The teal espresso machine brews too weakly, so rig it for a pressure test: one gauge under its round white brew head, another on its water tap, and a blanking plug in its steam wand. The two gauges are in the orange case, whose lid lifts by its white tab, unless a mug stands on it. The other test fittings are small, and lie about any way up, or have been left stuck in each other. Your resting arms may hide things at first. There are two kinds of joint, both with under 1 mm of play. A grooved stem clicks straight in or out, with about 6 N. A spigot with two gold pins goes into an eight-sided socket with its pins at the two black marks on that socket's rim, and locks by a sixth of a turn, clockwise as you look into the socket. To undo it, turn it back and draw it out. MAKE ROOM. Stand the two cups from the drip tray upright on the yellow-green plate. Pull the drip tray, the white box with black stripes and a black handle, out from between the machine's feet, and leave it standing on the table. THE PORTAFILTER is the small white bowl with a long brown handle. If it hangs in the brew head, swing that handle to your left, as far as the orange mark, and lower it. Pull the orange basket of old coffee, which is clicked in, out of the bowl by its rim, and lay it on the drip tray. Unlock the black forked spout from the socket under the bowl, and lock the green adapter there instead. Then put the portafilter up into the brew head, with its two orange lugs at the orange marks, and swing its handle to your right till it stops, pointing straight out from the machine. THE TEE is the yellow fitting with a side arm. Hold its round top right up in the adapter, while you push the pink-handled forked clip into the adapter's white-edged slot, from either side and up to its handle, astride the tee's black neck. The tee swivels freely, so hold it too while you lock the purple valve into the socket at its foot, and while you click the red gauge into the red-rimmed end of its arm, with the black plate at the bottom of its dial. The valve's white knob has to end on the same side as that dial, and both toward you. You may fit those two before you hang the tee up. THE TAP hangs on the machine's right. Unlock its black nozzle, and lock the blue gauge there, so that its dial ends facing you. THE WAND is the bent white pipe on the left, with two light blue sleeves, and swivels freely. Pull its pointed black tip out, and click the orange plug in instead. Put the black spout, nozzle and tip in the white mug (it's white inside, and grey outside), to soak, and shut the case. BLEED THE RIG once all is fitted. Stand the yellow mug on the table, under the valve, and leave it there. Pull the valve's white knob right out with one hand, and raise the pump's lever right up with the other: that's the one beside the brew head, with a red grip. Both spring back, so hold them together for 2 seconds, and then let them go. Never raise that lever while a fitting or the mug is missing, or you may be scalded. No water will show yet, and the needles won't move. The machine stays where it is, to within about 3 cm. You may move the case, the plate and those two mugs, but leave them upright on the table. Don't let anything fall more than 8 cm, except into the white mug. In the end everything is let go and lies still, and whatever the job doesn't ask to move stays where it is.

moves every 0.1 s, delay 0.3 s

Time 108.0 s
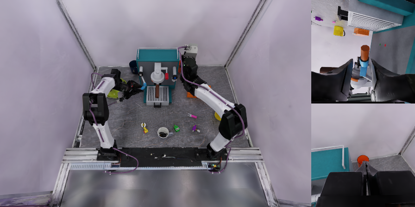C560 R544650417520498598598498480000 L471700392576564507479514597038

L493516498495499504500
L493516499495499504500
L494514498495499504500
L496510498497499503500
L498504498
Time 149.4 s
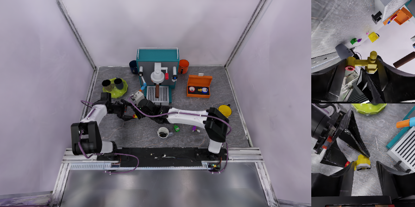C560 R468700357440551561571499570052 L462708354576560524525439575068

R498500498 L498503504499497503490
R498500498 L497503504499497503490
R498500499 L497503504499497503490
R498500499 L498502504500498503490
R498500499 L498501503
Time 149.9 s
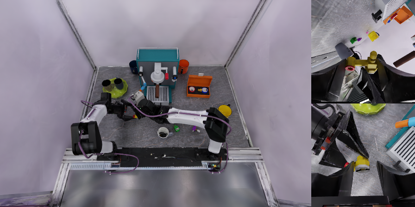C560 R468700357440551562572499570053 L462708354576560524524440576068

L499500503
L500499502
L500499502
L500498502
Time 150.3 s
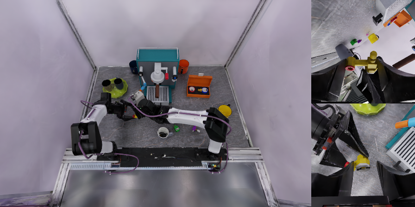C560 R468700357440551562572499570053 L462709354574562524524441577068

L501498502
L501498502
L501498501
L501498501
hold
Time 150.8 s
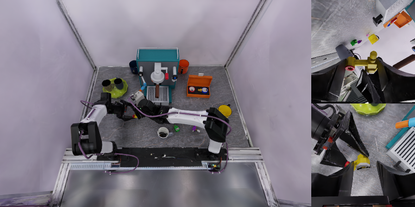C560 R467700357440551562571499570053 L462709354574563524524441577068

R505491494499499500518
R510482489499499500518
R524481483500494495513
R538479479501489490500
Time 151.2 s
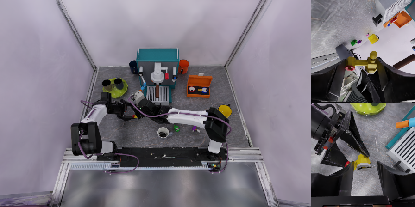C560 R467700357440551562571499570055 L462709354574563525524441577068

R556492478503479480500
R569512478503472471500
R577531479503466463500
R581541480503464458500
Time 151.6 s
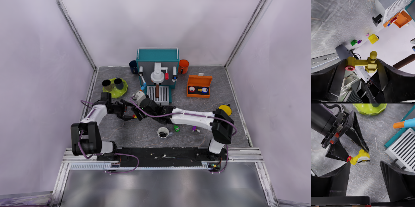C560 R472694353438551559567496574071 L462709354574563525524441577068

R581542477503461457500
R581539473503459457500
R582537472502459458500
R584535472502459458500
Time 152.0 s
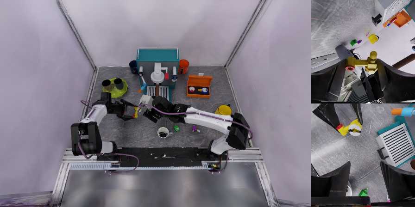C560 R491696349440565546540475588071 L462708354574562525524441577068

R585535472501459458500
R586536472501459457500
R587535473501460457500
R587533473501460457500
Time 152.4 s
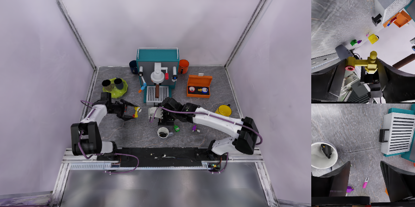C560 R511703344453583531495462592071 L462708354574562525524441577068

R589531475501461457500
R589529477502461456500
R589528478502462456500
R588526479502463456500
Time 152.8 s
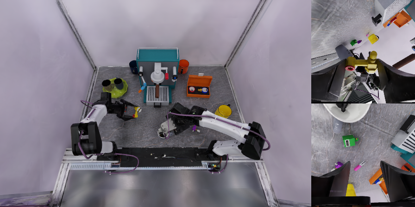C560 R531710338475594522449468580071 L462708354574562525524441577068

R566518484500473466500
R545510489498484476500
R527505493497492484500
R522506492496497488500
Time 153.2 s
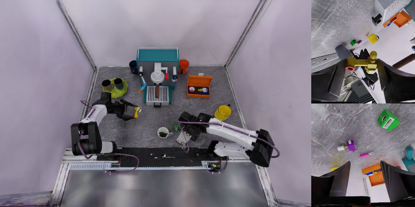C560 R552717333499597524417486554071 L462708354574562525524441577068

R521507491495499489500
R521508490495500490500
R519507491495501491500
R515505492496501493500
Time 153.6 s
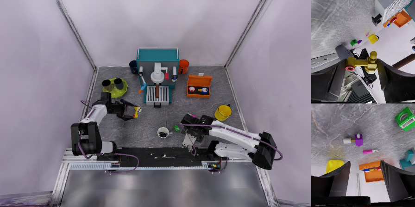C560 R556717333505596527411492545071 L462708354574562525524441577068

R509503495497501496500
R505501497
R502501499
hold
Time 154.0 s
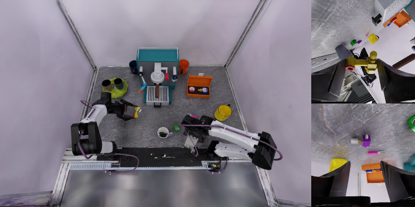C560 R559719332512596524411500545071 L462708354574562525524441577068

hold
R498500500
R498500500
R498500500
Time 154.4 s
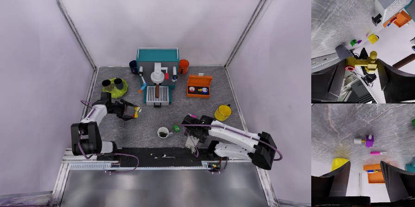C560 R561719331514596523411502545071 L462708354574562525524441577068

R498500500
R498500500
hold
R499514500500502501500
R501525500500504501500
R501528500500505501500
R497525504501505503500
R493519507502505505500
R493518507502504505500
R494514506502503504500
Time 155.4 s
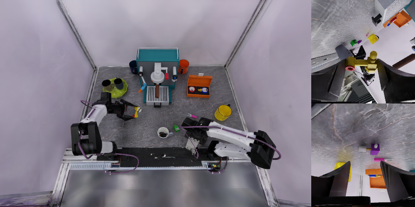C560 R563726329517596520411506546071 L462708354574562525524441577068

R494512506502503504500
R495510506502502503500
R496510505502502503500
R496510505502501503500
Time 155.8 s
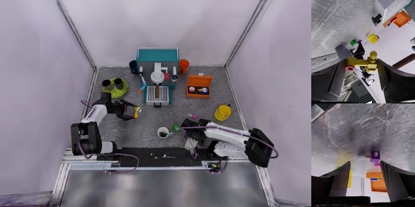C560 R563731330517596520412505548071 L462708354574562525524441577068

R496509505501501503500
R496508505
R496505504
R495503503
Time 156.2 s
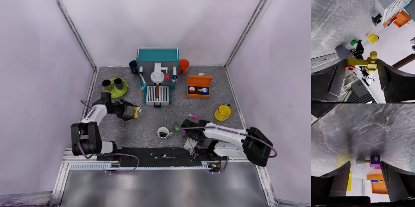C560 R563734331516596521413504549071 L462708354574562525524441577068

R495501503
R496501502
R496501502
R497501501
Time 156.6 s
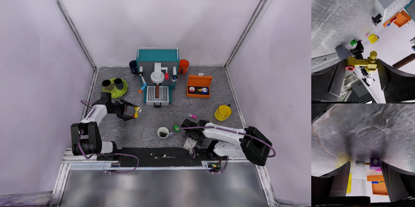C560 R563736332516596521413503550071 L462708354574562525524441577068

R497501501
R498501501
hold
hold
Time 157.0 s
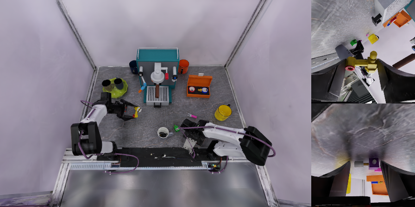C560 R562736332515597521413502550071 L462708354574562525524441577068

hold
hold
R501500500500500499495
R501500500500500499495
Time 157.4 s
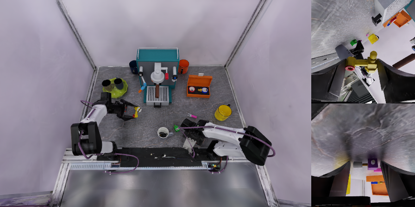C560 R562736332514597521413501550071 L462708354574562525524441577068

R501500500500500499490
R500499500501500500490
R500499500501500500490
R500499500501500500490
R500499500500500500490
